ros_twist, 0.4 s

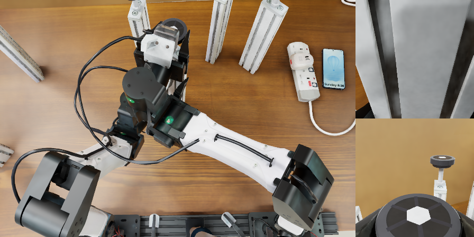R 394 41 373, 94 -35 0, -35 -93 -2, 57. L 391 41 176, 79 -58 -19, -59 -81 1, 61. Camera 28 32 911, 31 1 -95, -2 -100 -2

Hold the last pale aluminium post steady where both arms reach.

right_twist: {linear: {x: 0.003, y: 0.010, z: -0.002}, angular: {x: -0.01, y: 0.01, z: -0.10}}
right_gripper: {position: 0.094}
left_twist: {linear: {x: 0.000, y: 0.000, z: 0.000}, angular: {x: 0.00, y: 0.00, z: 0.01}}
left_gripper: {position: 0.044}
